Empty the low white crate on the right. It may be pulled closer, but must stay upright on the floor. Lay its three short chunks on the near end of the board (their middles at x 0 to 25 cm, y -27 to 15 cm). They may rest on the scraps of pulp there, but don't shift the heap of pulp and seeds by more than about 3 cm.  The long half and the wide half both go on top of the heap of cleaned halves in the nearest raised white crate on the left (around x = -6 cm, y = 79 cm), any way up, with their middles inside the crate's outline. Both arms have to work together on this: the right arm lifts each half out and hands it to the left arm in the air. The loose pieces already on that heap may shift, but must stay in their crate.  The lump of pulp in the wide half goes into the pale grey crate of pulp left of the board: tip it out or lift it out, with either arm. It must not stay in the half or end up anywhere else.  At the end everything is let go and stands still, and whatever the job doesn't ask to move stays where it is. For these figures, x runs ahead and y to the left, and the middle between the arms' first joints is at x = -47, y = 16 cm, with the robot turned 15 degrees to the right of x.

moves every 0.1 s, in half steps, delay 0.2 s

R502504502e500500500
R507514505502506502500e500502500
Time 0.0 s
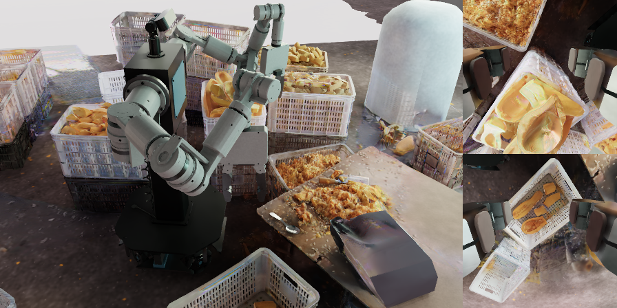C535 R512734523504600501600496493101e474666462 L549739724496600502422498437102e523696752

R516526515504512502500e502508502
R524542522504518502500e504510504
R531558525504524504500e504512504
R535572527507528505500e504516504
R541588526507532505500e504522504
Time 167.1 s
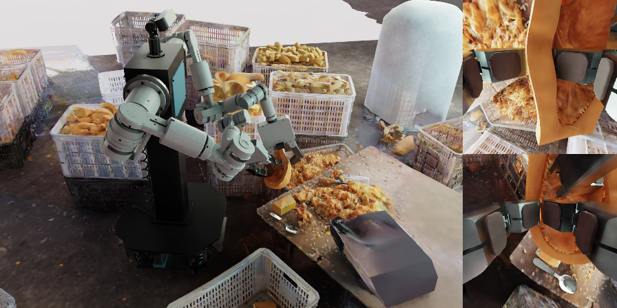C535 R544808652549581532587459472011e496710535 L571802658535594497406535500005e483745704

hold
hold
hold
hold
hold
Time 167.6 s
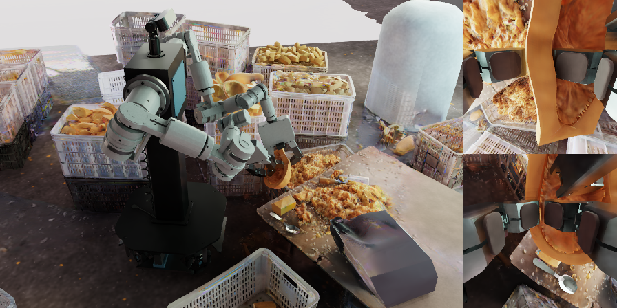C535 R544808652549581532587459472010e496710535 L571802658535594497406535500005e483745704

hold
hold
hold
hold
hold
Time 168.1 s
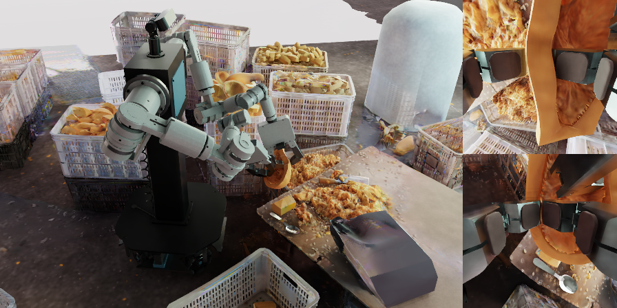C535 R544808652549581532587459472010e496710535 L571802658535594497406535500005e483745704

hold
hold
hold
hold
hold
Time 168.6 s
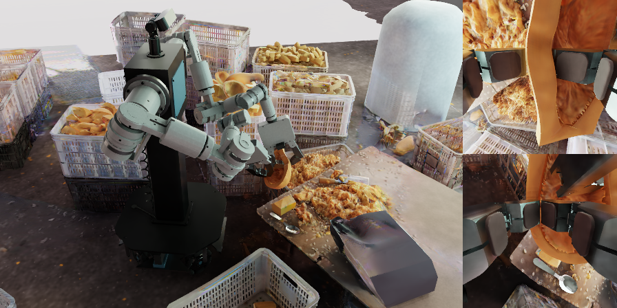C535 R544808652549581532587459472009e496710535 L571802658535594497406535500005e483745704

hold
hold
hold
hold
hold
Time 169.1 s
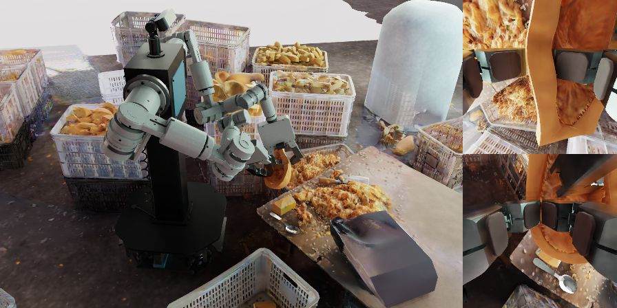C535 R544808652549581532587459472008e496710535 L571802658535594497406535500005e483745704

hold
hold
hold
hold
hold
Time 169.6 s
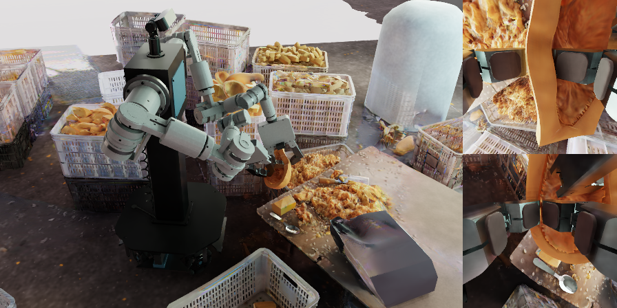C535 R544808652549581532587459472010e496710535 L571802658535594497406535500005e483745704

hold
hold
hold
hold
hold
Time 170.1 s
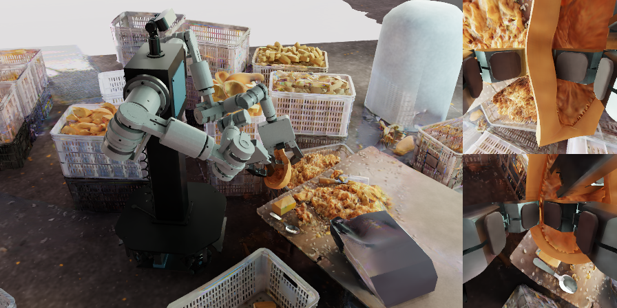C535 R544808652549581532587459472011e496710535 L571802658535594497406535500005e483745704

hold
hold
hold
hold
hold
hold
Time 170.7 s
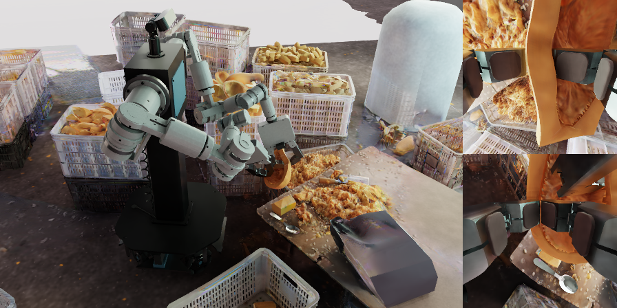C535 R544808652549581532587459472009e496710535 L571802658535594497406535500005e483745704

hold
hold
hold
hold
hold
hold
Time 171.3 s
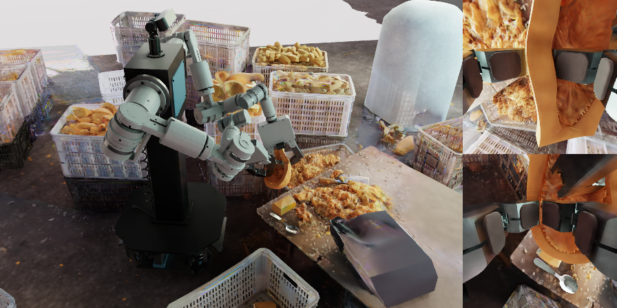C535 R544808652548581532587459472010e496710535 L571802658535594497406535500005e483745704

hold
hold
hold
hold
hold
hold
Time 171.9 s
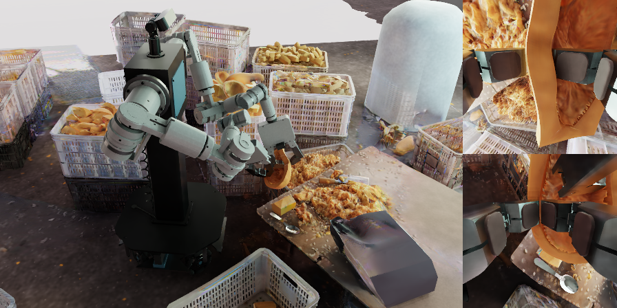C535 R544808652548581532587459472008e496710535 L571802658535594497406535500005e483745704

R504504502
R506510503500500498500
R508516503500500496490
R508518503500500496494
R504512502
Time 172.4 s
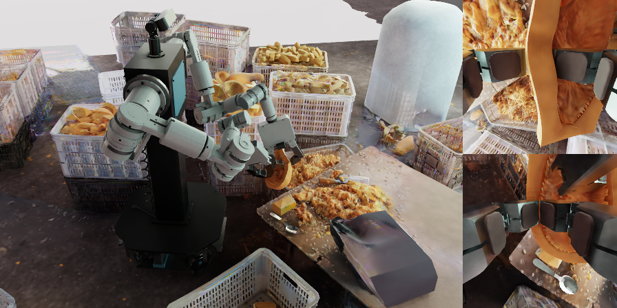C535 R545810652550581532586458472004e495711535 L571802657535594497406535500005e483745704

R504510502
R506510503500502498500
R506512501e488522505
R504510504500500498500e488522501
R504510502
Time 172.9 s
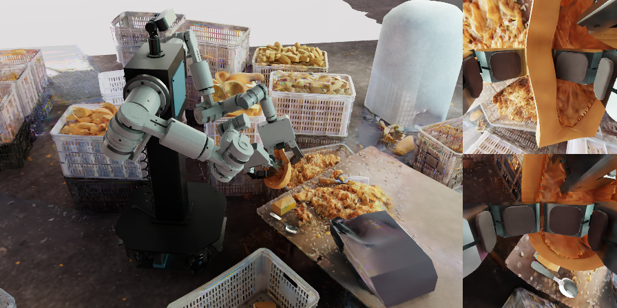C535 R547813653551580531585456472000e494713536 L571802658535594497406535500005e483745704

R504510502500500498500
R504508502
R502504502
R502504502500500498500
R504504502
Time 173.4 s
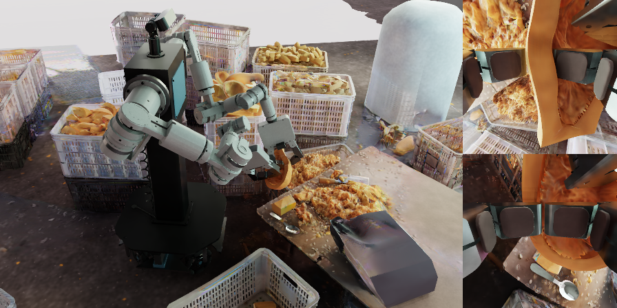C535 R548815653553579531585455472000e492717537 L571801658535594497406535500005e483745704

R502506500500502498500e490516501
R504504500e490518499
R500506502
R502504502
R502504500500500498500
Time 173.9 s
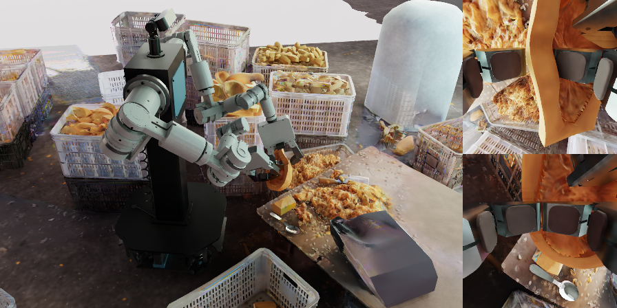C535 R549817653554578530584454471000e491719537 L571802658535594497406535500005e483745704

R500500500500500500500
R500500500
hold
hold
hold
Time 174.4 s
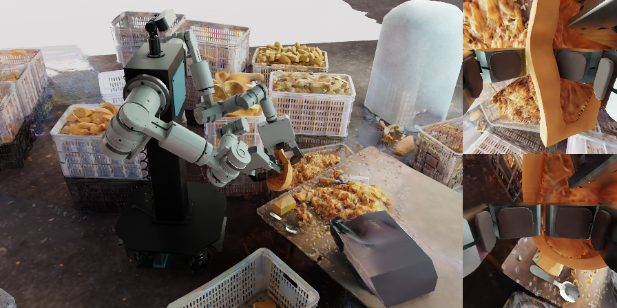C535 R549817653554578530584454471000e491719537 L571802658535594497406535500005e483745704

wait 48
R496492498
R491486495
R489482493
R487480491
R487478491500500498514
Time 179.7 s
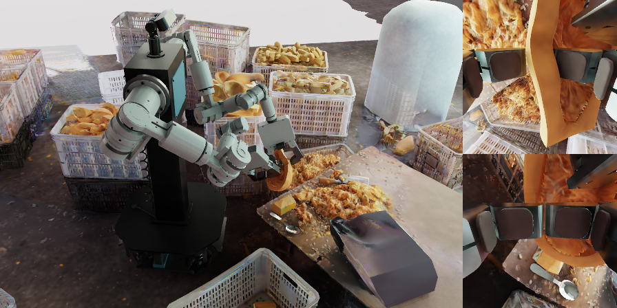C535 R548815652554579530584454471000e491718537 L571802657535594497406535500005e483745704

R487478491500500498508
R487480489500500500510e499504486
R489480487e498504482
R492478485502500500512
R490480485500500500509
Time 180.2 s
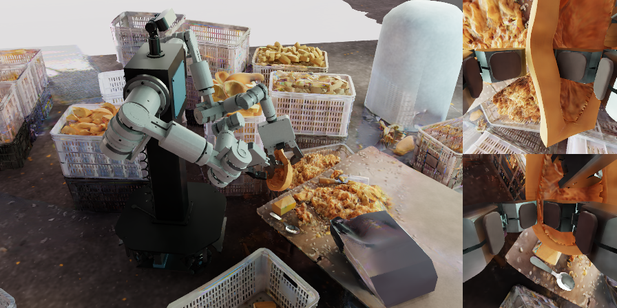C535 R545809649555578530583453471016e492717534 L571802657535594497406535500005e483745704

R490480483500500500514
R489478487500500500511
R490480485500500500520
R491478487502500500516
R492480485500502500521
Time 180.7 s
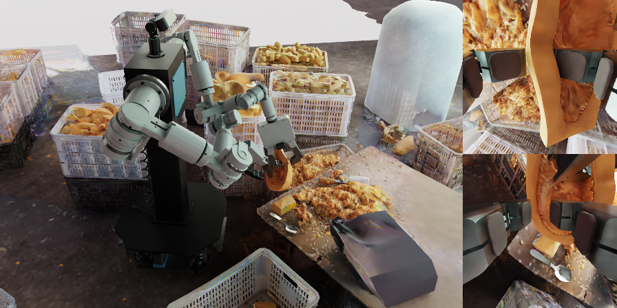C535 R541804646554578530584453472048e493716530 L571802657535594497406535500005e483745704

R495478486500502500516
R493476489500500500521
R493478487500500500516
R493480489500500500510
R495482488
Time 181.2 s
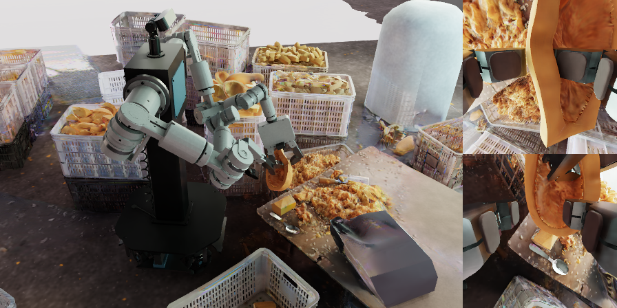C535 R539798642554578530583453471086e494713528 L571802657535594497406535500005e483745704

R497490494e508482495
Re506486497
hold
hold
hold
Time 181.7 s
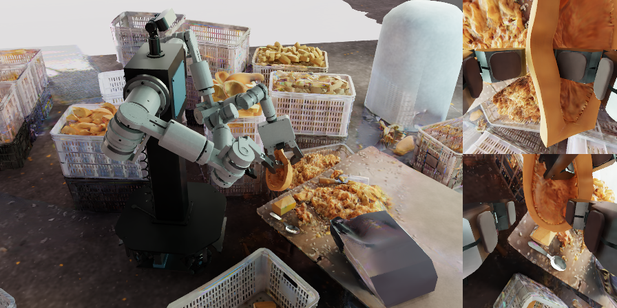C535 R538796640554578530583453471089e495711525 L571802657535594497406535500005e483745704

hold
R506510483498502502500e497504488
R522536438495510511500e490512465
R536568376492520521500e481522434
R542598317489530531500e468528405
R536612273488534537500e456530386
R521610245490538541500e443526373
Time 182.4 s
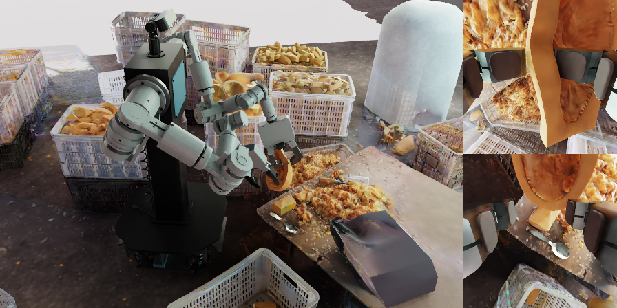C535 R544808618546587520585463463090e491714513 L571802657535594497406535500005e483745704

R505600228496542543500e431518368
R491580226500542538500e420508367
R484556238503538530500e418496380
R480536261506536523500e419486392
R481516293506530516500e429480413
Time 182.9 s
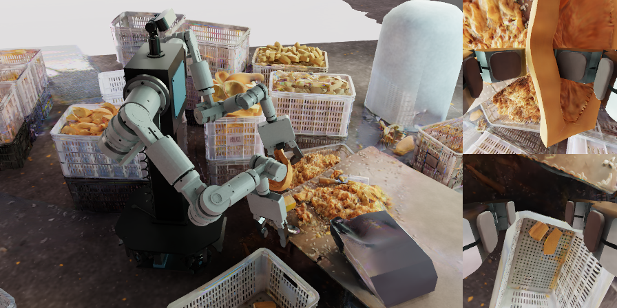C535 R545831550516598507577492436090e475718483 L571802657535594497406535500005e483745704

R484504343503522510500e445482437
R490500404501514506500e468488465
R496500462500506502500e486494485
R501500494
hold
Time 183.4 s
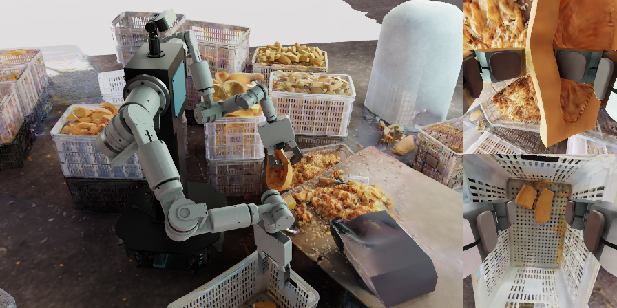C535 R542834516508599507564500424090e463715467 L571802657535594497406535500005e483745704

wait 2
L503506510504498498496e498502502
L512520539514496497496e498502504
L524534578528494495496e501502506
L535540613541492490496e501502508
L546532640555494484496e501504510
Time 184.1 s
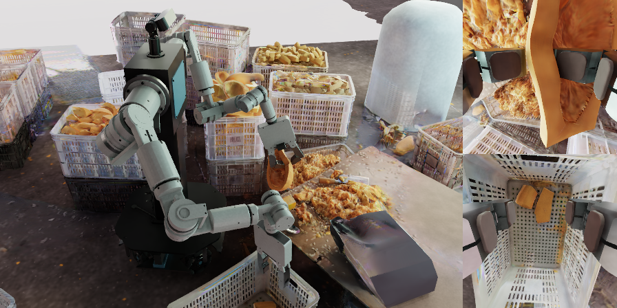C535 R542834516509599507565500424090e463715467 L574805666537593507407537501005e483746705

L554514657562496482496e503502510
L559488663568498477496e503502512
L561458653574502475496e503504512
L563430628576510472496e503502510
L564410598576516472496e501504514
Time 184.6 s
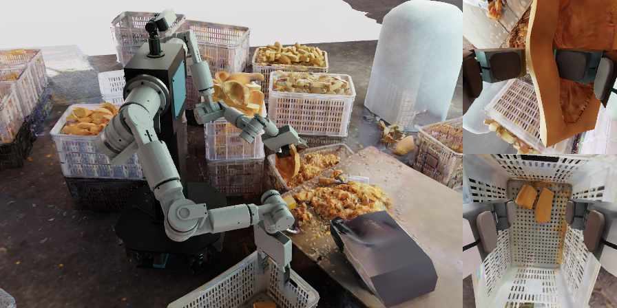C535 R542834516509599507565500424090e463715467 L589804706552564556416548524005e483747708

L559404562572518475496e501502510
L551404527566522477496e501502510
L540420500556522480496e501504512
L531434485549520485496e501502508
L520454480537516490496e501502506
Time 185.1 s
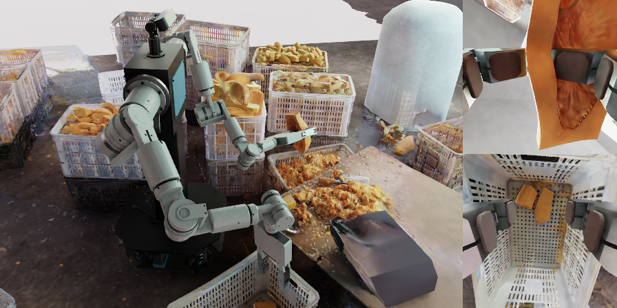C535 R542834516509599507565500424090e463715467 L604780719573508567435538566004e483747711

L511474485521510494496e500502504
L503492494508504497496e500500502
hold
hold
hold
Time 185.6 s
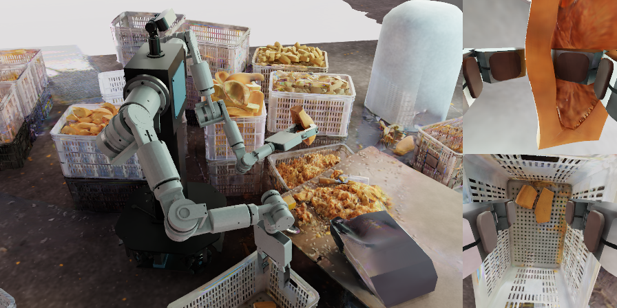C535 R542834516509599507565500424090e463715467 L607774717579493561443529577004e483748712

hold
hold
L500500504e502500502
L501504510494496501496e504498502
L504510516486492501496e510494499
L506516520478492502496e514492503
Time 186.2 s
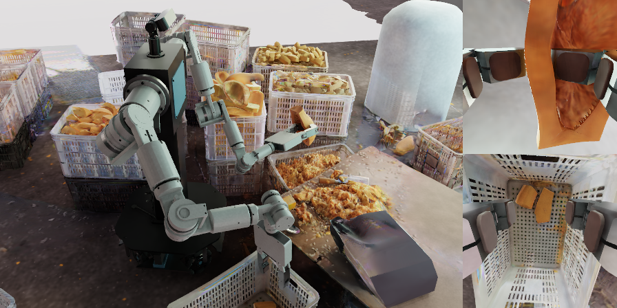C535 R542834516509599507565500424090e463715467 L607774718578493562442530576004e484747712

L504522522470490505496e517490508
L504530520466488505496e523486506
L503536510460486506496e526482501
L500544498456486506496e528480501
L498548482455488509496e530478503
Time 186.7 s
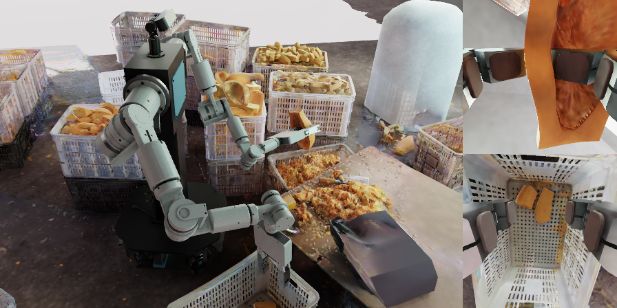C535 R542834516509599507565500424090e463715467 L608783723570516569432546558004e489744713

L494552462451488511496e530476503
L490550441449490511496e532474503
L484546421449494513496e533474507
L477540406451496515496e531474507
L469530389452498519496e533470505
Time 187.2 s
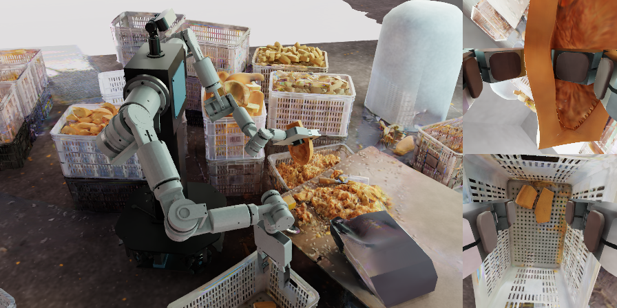C535 R542834516509599507565500424090e463715467 L604797710559554560422557526004e497738714

L461520375452502519496e531470505
L455508368456504519496e529472507
L445496369460506520496e528470503
L439484371462508520496e527472505
L436476382468510517496e523474506
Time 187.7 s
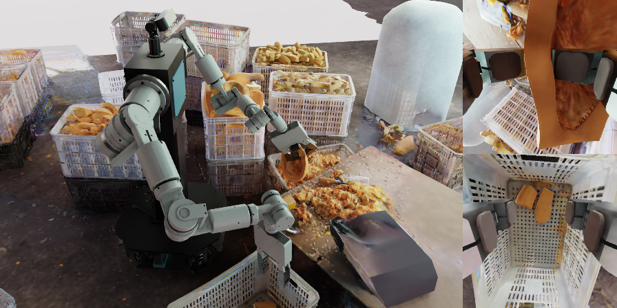C535 R542834516509599507565500424090e463715467 L592803678547583530412548504004e504731715

L435472394474510517496e520476504
L434470406475510515496e519478504
L440470422479510512496e515482507
L448476441485508512496e512484503
L462480460491506509496e510488499
